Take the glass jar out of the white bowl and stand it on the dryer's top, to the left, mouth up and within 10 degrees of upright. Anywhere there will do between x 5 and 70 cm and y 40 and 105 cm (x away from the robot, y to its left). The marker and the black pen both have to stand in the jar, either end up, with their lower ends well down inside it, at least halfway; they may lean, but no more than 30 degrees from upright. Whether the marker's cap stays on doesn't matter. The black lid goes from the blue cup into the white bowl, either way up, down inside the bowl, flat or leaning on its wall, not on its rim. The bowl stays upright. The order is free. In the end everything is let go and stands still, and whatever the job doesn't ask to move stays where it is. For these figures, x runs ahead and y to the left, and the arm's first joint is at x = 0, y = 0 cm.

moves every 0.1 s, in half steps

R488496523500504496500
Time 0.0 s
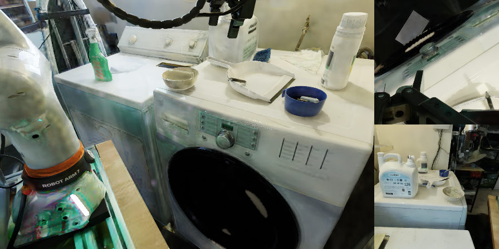C533 R515530384480598508466486593088e414451342

R475492546501508493500
R452492586502516483495
R431494616503524473495
R413504632503530464490
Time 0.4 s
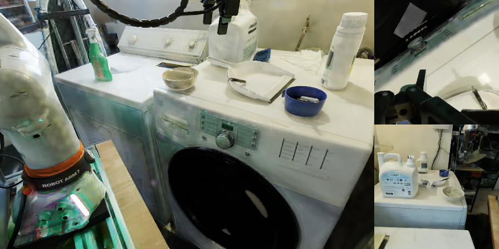C533 R510530396488599508471489595083e409451342

R403514636503536460495
R402530629503540455490
R406542623502542453495
R412556615499542453490
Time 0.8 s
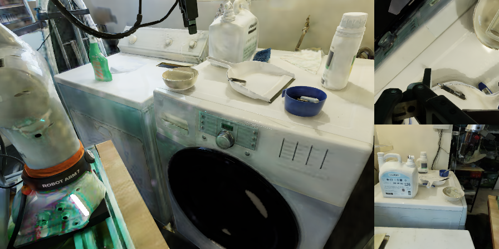C533 R497534420511599508487493599072e396454340

R420564608497542454494
R429574603493542454491
R439578600491540455495
R453580588490536462494
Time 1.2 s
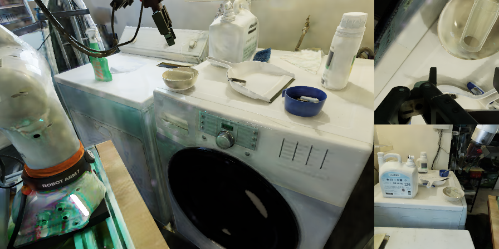C533 R483545437534594500505498600062e388456345

R464582584492532468500
R480572568495524478500
R490560560496518484500
R502532545498512492500
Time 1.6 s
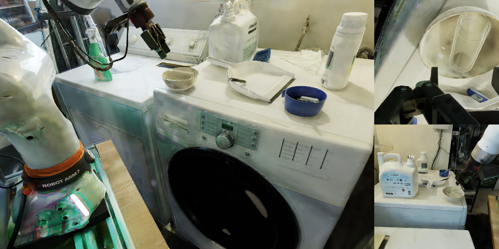C533 R477557446545589492516501599060e389456354

R508512532501508497500
R512498521
R512494514
R510494510
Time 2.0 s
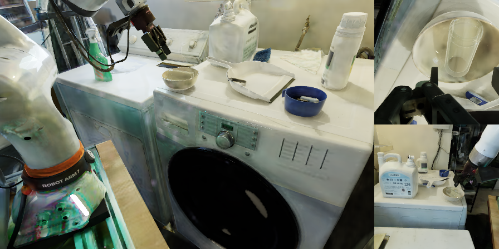C533 R477558448545589491518500598060e392455357

R508494510
R507496508
R503498505
hold
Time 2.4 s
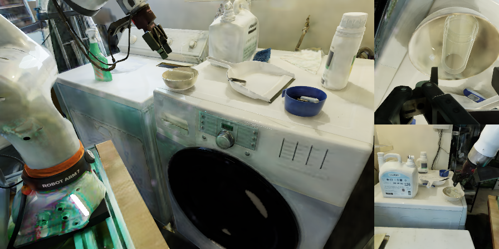C533 R478558449546588492519500598060e392455358

hold
hold
hold
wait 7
R509518500
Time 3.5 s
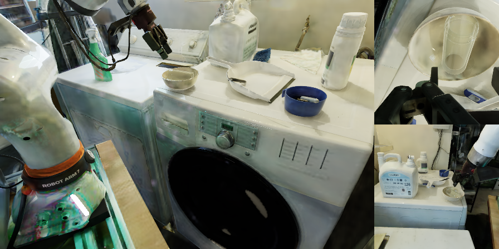C533 R478558449546588491519500598060e393455358

R516538500
R525564500
R529584502
R526592502
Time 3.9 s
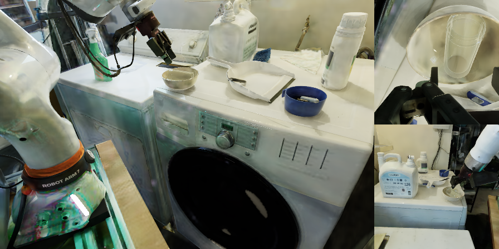C533 R482564448548587489520502598060e397455362

R520594503505498504500
R512580505505498504500
R507568505505498504500
R501554506505498504500
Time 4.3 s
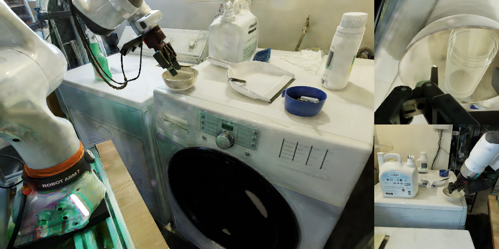C533 R485574448548587488520502598060e407454366

R498546505506498503500
R497532506506496503500
R494522506506496503500
R493516504505498504500
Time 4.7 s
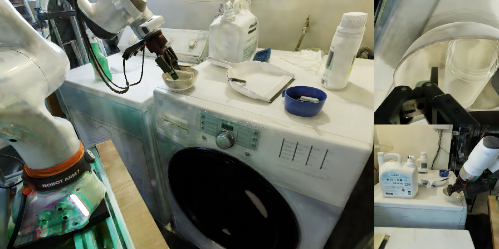C533 R485578448547588489520502598060e411454367

R494514501
R494514501504498503460
R495512503504498503460
R496512500504498503460
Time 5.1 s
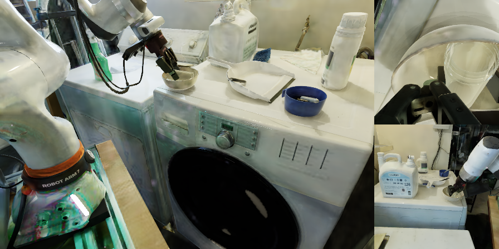C533 R485578449546588490520501598046e412454367

R496510497503498501460
R496508497501498502460
R495508496501498502460
R495508496501500502460
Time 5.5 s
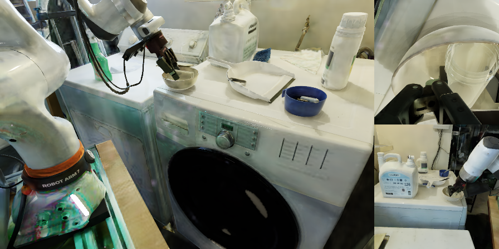C533 R485578449546588491519500598044e411454367

R495508496
R495508496
R495508496
R495508496
R495488496
R495466496
R495434496
R498402496
R500388496497496495490
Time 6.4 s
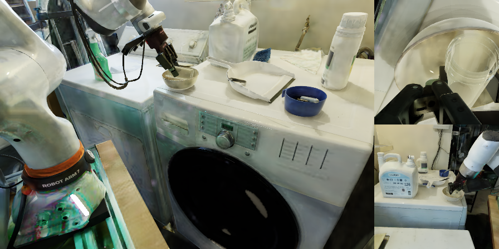C533 R485573449544590492520499598044e407453365

R497386495496496493490
R495412496494496494490
R493438495494498497490
R493460495
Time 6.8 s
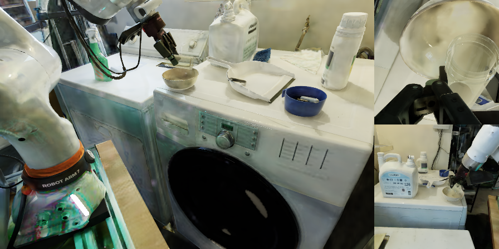C533 R485564449547588492520498598044e399454362

R494472497
R494476497
R493476499
R494478501
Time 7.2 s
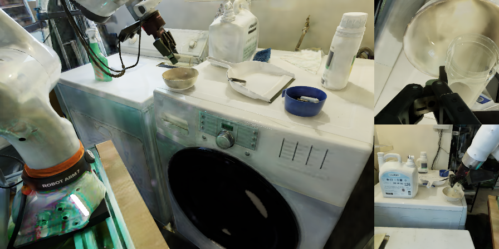C533 R485562448546588491520500598044e398454361

R494482501
R497490499
hold
hold
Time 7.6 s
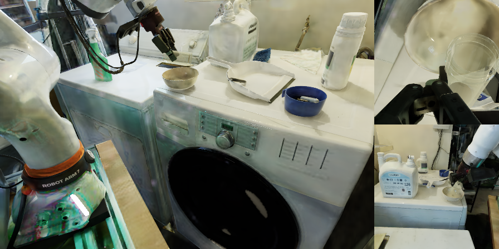C533 R485560448546588490519501598044e397454361

R502504499
R502504499
R500504500
R500504500
R500504500
R500504500
R500504500
R500504500
R488494520503502510490
R476482543506504519490
R458472578510508538490
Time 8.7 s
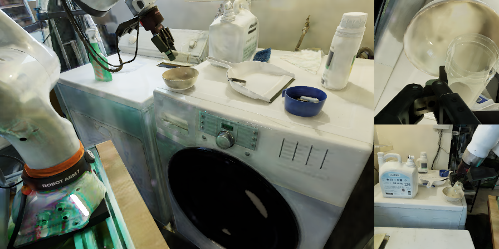C533 R483559450542590491521500598044e399454361

R446464605512512551490
R443470620516514562490
R445480624517514568490
R447492623519514572490
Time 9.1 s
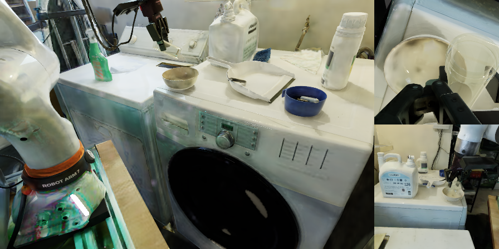C533 R474554465517598496528499596044e412453364

R448498620521516571490
R447504623521516571490
R444508622523516570490
R442516626523516567490
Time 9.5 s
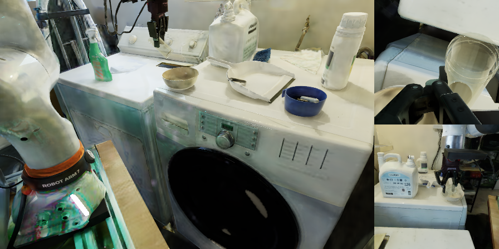C533 R466555480484599507535499594044e432456368

R442522626521516564490
R449526610519514551490
R458528598515514540490
R475520571510510526490
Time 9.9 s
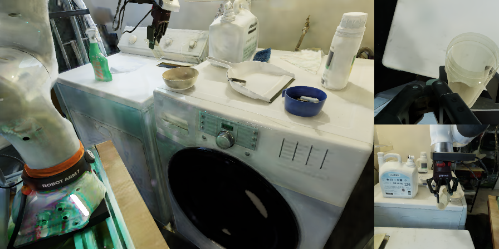C533 R459560493461591516539500592044e448462373

R488508548506510515490
R498498533504508507490
R502492524501508502490
R500490521502508499490
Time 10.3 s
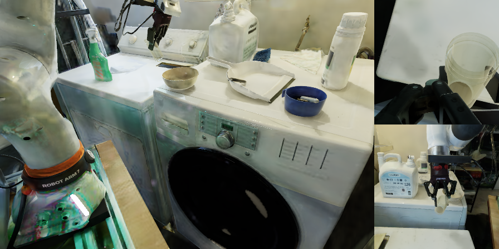C533 R458561496457589518540500592044e452464374

R501492518500508500490
R501496513500506500490
R502498508
R503500505
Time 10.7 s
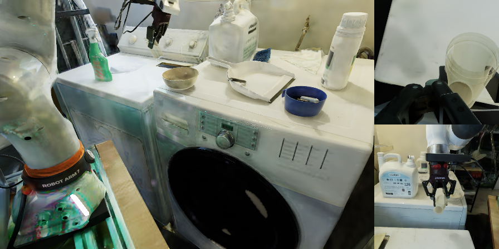C533 R458560498458589519542500591044e451464375

hold
hold
hold
hold
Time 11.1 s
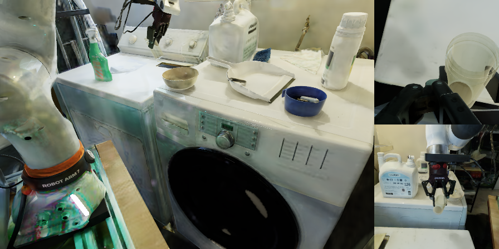C533 R458560498458588520543500590044e452465375

hold
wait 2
R492518511503502505490
R486534524507504512490
R480560534511508524490
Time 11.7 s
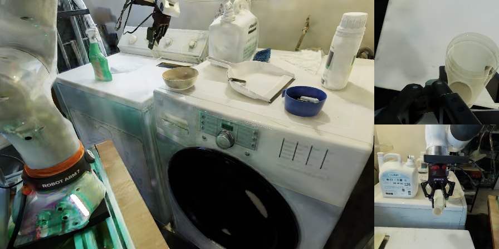C533 R457562500456587522544500590044e454466376

R476580539516508532490
R481570529514506529490
R485576522517506532490
R485578522521506534490
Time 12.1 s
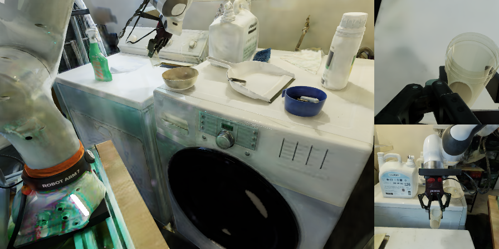C533 R454573505444577530549502587044e463474379

R488578516523506533490
R490576508523504529490
R495566503520504523490
R495538498515502515490
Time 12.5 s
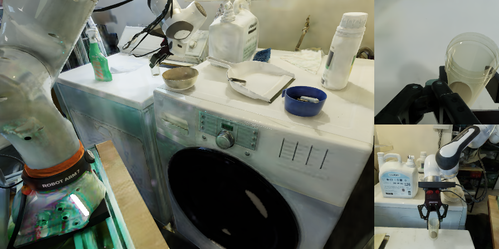C533 R453586507435566538553502585044e472484381

R493526499512500509490
R492516498510498506490
R492512498509498504490
R494508497508498502490
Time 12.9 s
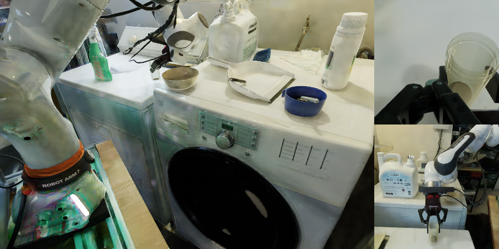C533 R453590508433563540553503585044e475488381

R496508497507498501490
R498508496506498499490
R498510496506498499490
R499506494
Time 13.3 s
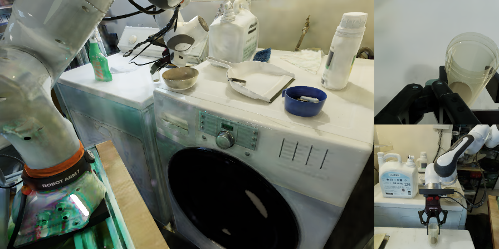C533 R453592508433562541554502584044e476490381

R499508494
R499508494
R499506494
R497502495
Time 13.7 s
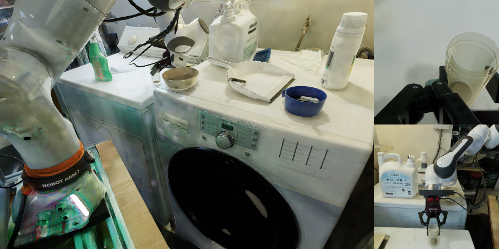C533 R453594508433561541554502584044e477491381

R497500495
R497500495
R497500495504498498530
R497500495502498499530
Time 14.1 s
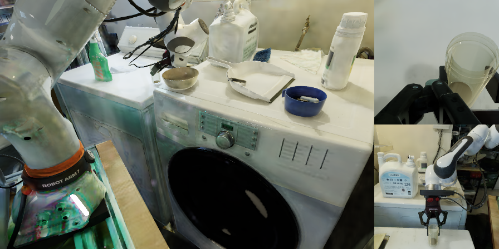C533 R453594508433561542553500585047e477491381

R497500495500498500530
R499500494500500500523
R500500496500500500514
R500500496499500498505
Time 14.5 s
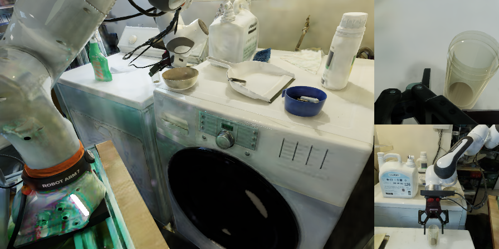C533 R452594508433561542553500585074e477491381

R503498496
R503498496
R503498496
R503498496
R503498496
R501498497
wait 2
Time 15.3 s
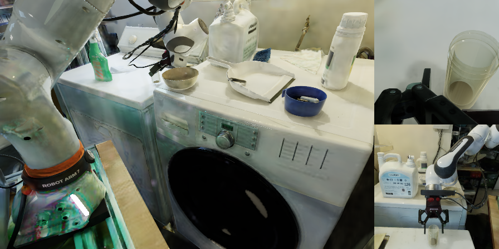C533 R452594507433561542552500585074e477490381

hold
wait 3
R511480494
R519458489
R529430482
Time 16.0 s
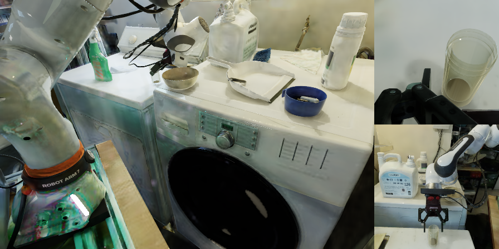C533 R455592507434562542553499585074e476488380

R531406474
R547390453497504504500
R559384433496510502500
R576394406494516501500
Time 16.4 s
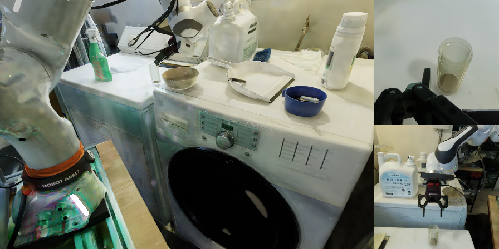C533 R464577502435562545556498583074e473480372

R586406386494518501500
R590424373493520499493
R591436367495522498493
R590446366495522496492
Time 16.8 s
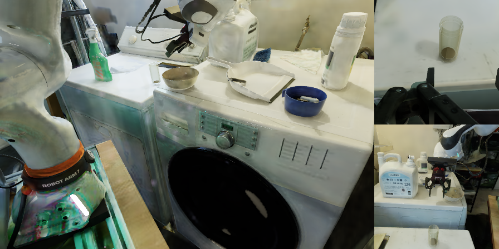C533 R480566484442563551566501575067e464468360

R588452365495524496500
R588456365494524494494
R587458368496524493500
R587462368496526493493
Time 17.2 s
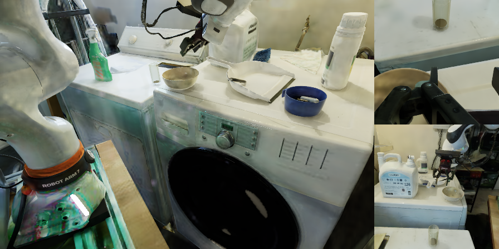C533 R497561464451566557577501564060e452459354

R590466368496526493500
R591470367494528494494
R590472370495528496500
R590474373495528496494
